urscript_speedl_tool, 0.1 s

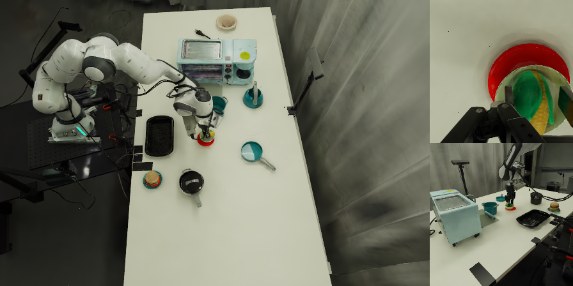R -62 1351 734, -1 100 -2, -28 2 96, 49. Camera 1403, -1 89 45, 100 1 0

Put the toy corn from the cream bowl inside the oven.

speedl(in_tool([0.007, -0.004, -0.005, 0.00, 0.02, 0.03]), a=5)
rq_move(110)
